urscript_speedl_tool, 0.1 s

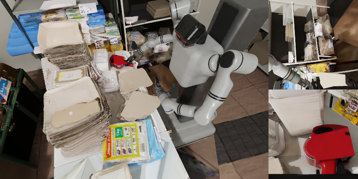R -69 929 1018, -64 76 9, 15 0 99, 63. L 159 844 718, -12 38 92, 4 93 -37, 65. Camera 957, 0 80 60, 100 0 0

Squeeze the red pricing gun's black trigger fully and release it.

speedl(in_tool([-0.001, 0.007, -0.001, -0.02, 0.00, -0.02]), a=5) # right
rq_move(0) # right
speedl(in_tool([0.000, 0.000, 0.000, 0.00, 0.00, 0.00]), a=5) # left
rq_move(0) # left
